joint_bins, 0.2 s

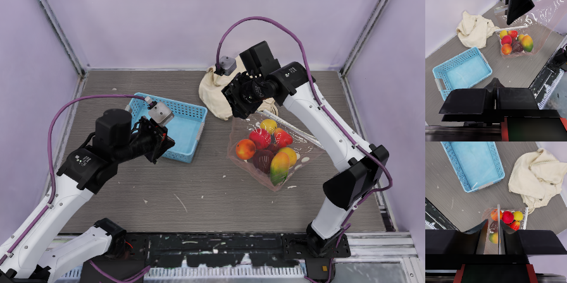R joints 33 99 109 -63 -8 -16, 334 -66 272, 41 45 -79, 78 -62 6, 29. L joints -31 51 56 -33 16 8, 223 122 274, 59 -68 -44, -76 -65 0, 0. Camera -181 16 943, 52 -1 -86, -1 -100 0

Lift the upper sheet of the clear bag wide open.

136 133 145 116 136 131 86 128 128 128 128 128 128 0
